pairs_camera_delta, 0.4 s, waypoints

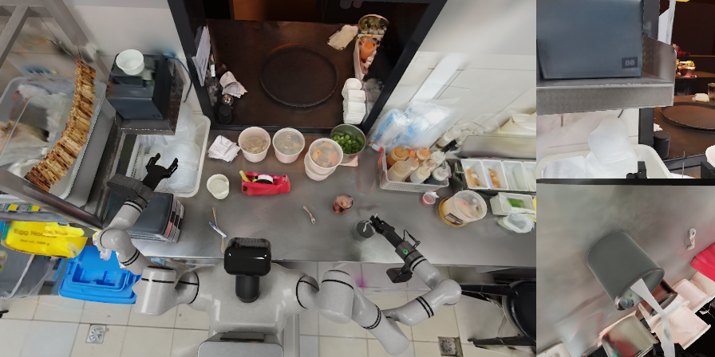R 401 154 1080, -39 -57 72, -82 -14 -55, 14. L -365 -68 1029, 29 -76 59, 96 27 -12, 62. Camera 1185, 2 -40 -92

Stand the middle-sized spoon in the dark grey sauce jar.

R: position x=-1 y=+11 z=+22 rotation rx=-0.2 ry=-0.2 rz=+0.1 grip=-14
